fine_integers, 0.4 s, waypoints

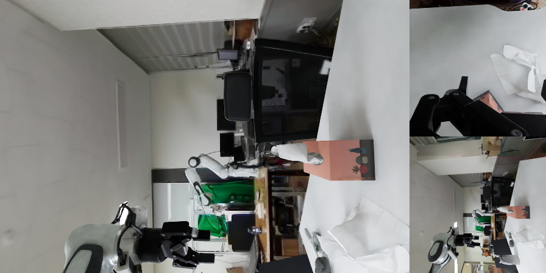R 409 -89 451, -8 -6 -99, 0 100 -6, 84. Camera 97 -609 421, 82 57 8, 5 7 -100
40857,-8932,45087,-58,-30601,973,8440

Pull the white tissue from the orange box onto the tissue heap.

59249,-7392,39683,8554,-29986,882,8440
